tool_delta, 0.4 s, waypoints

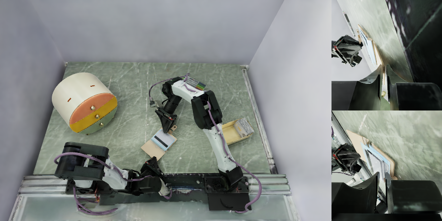R 32 922 447, -45 67 -59, 44 74 50, 11. L -16 936 291, 52 54 66, -35 84 -41, 7. Camera 948, 3 85 52, 100 -4 0

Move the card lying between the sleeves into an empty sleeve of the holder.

R502503505499500500501 L500500500500500500494
